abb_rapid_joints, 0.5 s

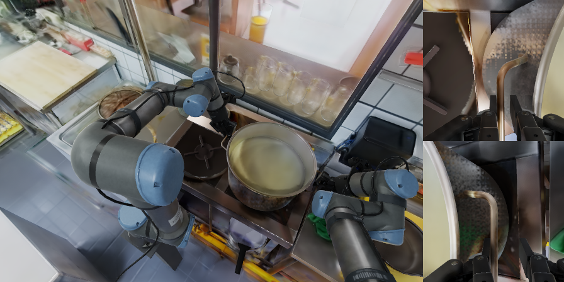R joints -75 -84 -128 -40 111 21, 454 -218 189, 19 43 -89, -1 -90 -44, 32. L joints -74 -89 -113 -75 67 18, 471 196 200, 0 -42 -91, -2 -91 42, 16. Camera -88 -62 1006, 50 31 -81, 53 -85 0
T_ROB_R: MoveAbsJ [-74.8,-84.1,-127.7,-39.8,111.2,21.1], vmax, fine, tool0;
T_ROB_R: g_MoveTo 32.2;
T_ROB_L: MoveAbsJ [-73.8,-88.9,-113.0,-75.4,66.8,18.3], vmax, fine, tool0;
T_ROB_L: g_MoveTo 16.4;

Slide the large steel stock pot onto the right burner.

T_ROB_R: MoveAbsJ [-75.4,-84.0,-127.6,-40.3,111.2,20.6], vmax, fine, tool0;
T_ROB_R: g_MoveTo 31.8;
T_ROB_L: MoveAbsJ [-74.5,-88.8,-113.1,-75.4,66.4,17.8], vmax, fine, tool0;
T_ROB_L: g_MoveTo 15.5;
